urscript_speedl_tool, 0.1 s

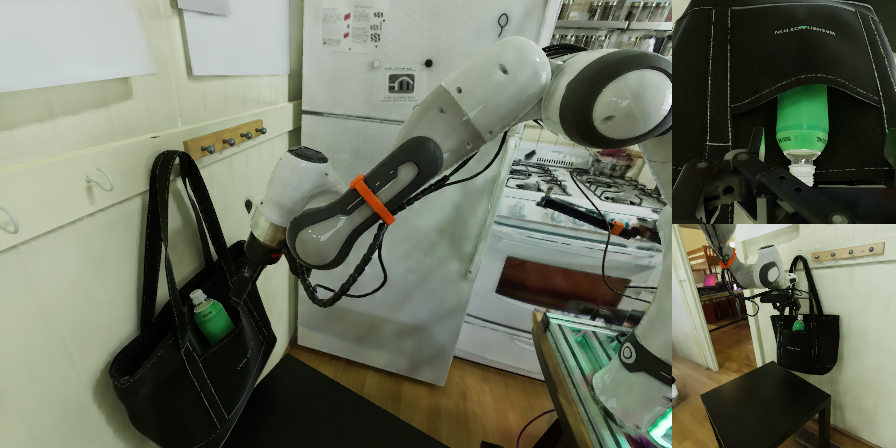R -170 457 563, -39 92 7, -18 0 -98, 87. Camera 419, 3 45 89, 100 -6 0

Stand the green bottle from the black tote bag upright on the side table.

speedl(in_tool([-0.042, 0.002, 0.060, -0.02, -0.12, 0.01]), a=5)
rq_move(2)
